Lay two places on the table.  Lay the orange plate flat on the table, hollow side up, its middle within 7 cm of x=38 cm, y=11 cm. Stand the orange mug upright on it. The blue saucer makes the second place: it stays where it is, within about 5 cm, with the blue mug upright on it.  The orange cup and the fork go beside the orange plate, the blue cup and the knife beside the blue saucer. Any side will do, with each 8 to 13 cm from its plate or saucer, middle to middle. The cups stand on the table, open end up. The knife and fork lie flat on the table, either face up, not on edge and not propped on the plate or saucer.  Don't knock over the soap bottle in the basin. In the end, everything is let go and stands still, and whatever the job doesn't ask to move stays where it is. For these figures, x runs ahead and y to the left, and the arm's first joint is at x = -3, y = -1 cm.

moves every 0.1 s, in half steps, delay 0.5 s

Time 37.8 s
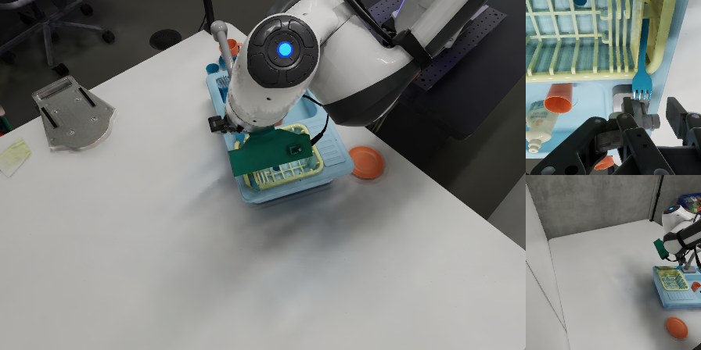C563 R488628342482589542405495469037e585503367

R498514512
R495528519
R491540525
R490548528
R491546525
R494538522
R498528516
R500520511
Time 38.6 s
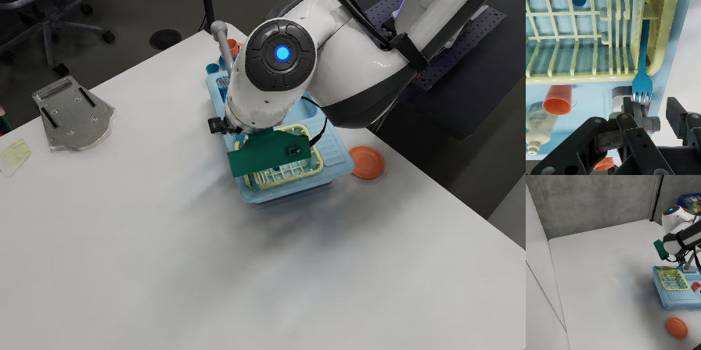C563 R488630343482589542405496470037e584504366

R501514508
R501512508
R501508508
R502506506
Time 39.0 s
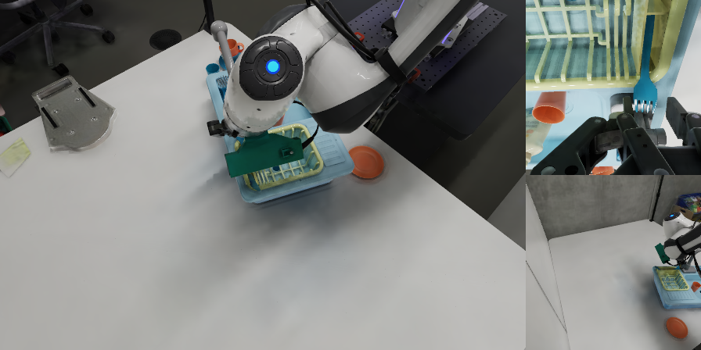C563 R486637347482589543405496470037e582507365

R502504506
R504504505
R504502505
R504502505
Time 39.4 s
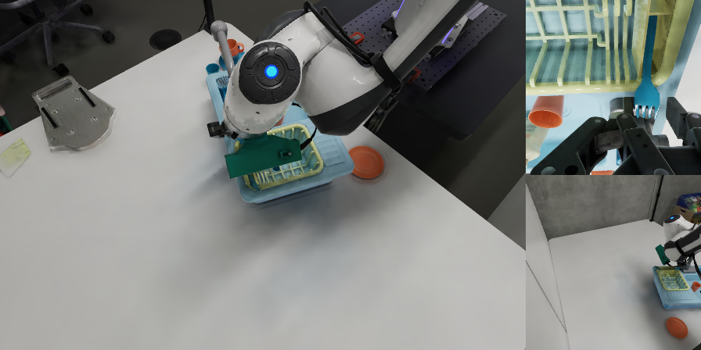C563 R486638347482589543405496470037e582508365

R503498503500500500463
R503498501500500500463
R503498503500500500466
R502500504500500500475
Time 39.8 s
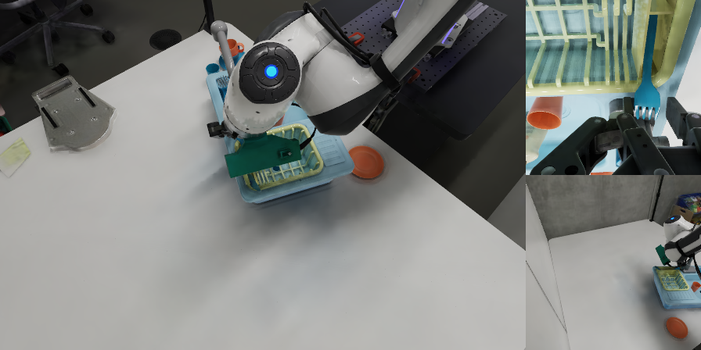C563 R486639348482589542405495469037e582508365

R502500504500500500478
R502500504502500499478
R502500504502500499478
R502500504
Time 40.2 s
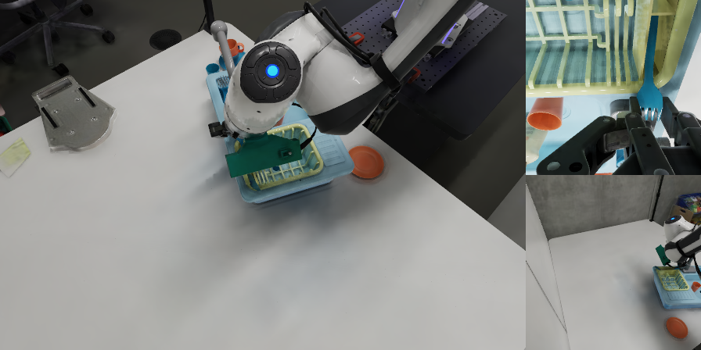C563 R486639347482589542405495469022e582508365

R502500504
R502500504
R502500504
R508480509504502498490
R513460516507502495490
R515442515508502494490
R511424511509500496490
R508422503506500499490
R507428495
R505440491501498502490
R501452491
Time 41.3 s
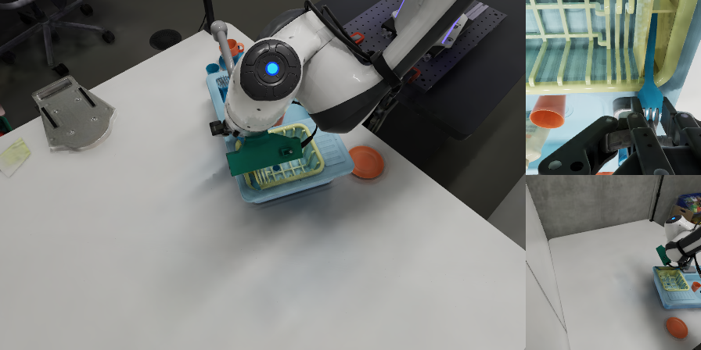C563 R487637349484589543405497470022e582506366

R497460493502498504490
R495464493500498504490
R496470495
R496472495
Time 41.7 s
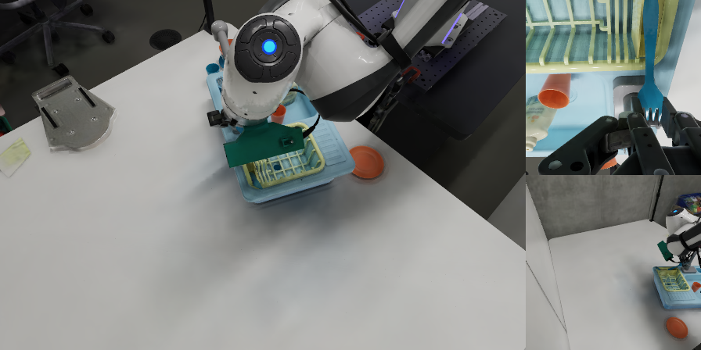C563 R487630348484589543405497470022e583503368

R495476498
R495478498
R495478498
R494478496504498505490
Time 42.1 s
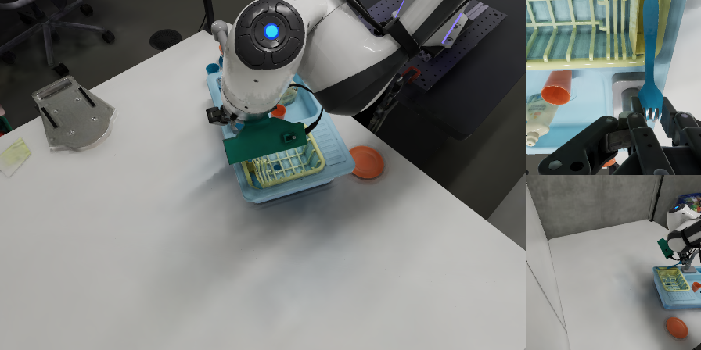C563 R487627347484590541405497470022e584501369

R496480495
R499486498
R500494500
R502498504
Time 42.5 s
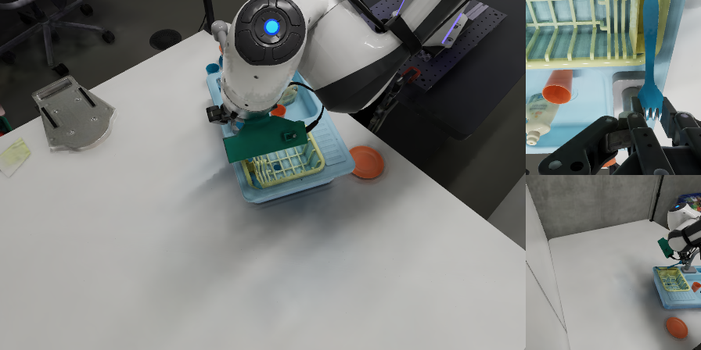C563 R487627347484590541405497470022e584500369

hold
hold
hold
hold
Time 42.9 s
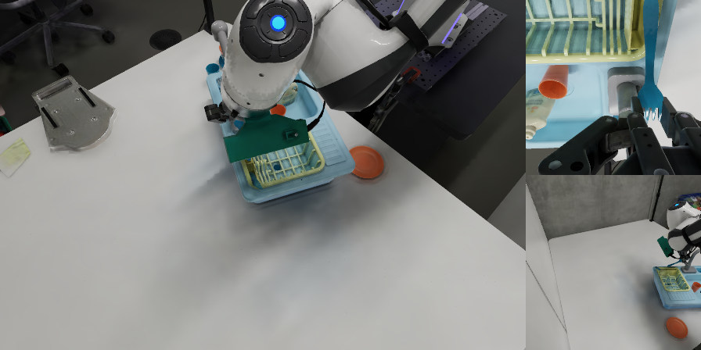C563 R486624346481589541405495468022e585499369

hold
hold
R520494491498490496490
R541486484499480494490
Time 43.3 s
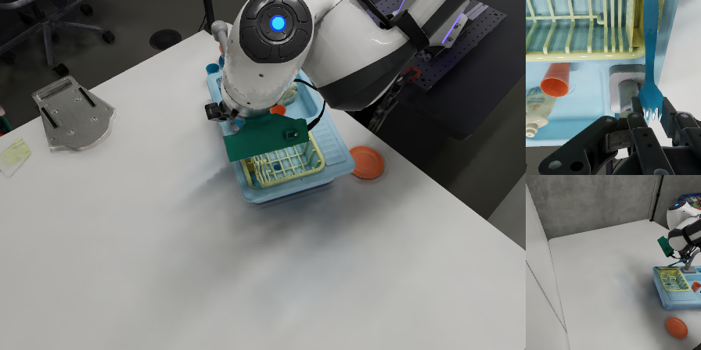C563 R487624347482589542405495469022e585499369

R584484473498458486490
R619482464496440480490
R642490456493424473490
R653496456491416469490
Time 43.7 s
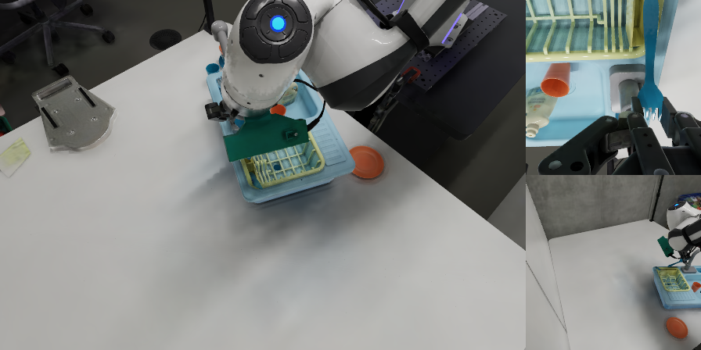C563 R487624347481589543405496468022e587498370

R650504460490410467490
R644508465488408468490
R637512465488408468490
R634514467490408467490
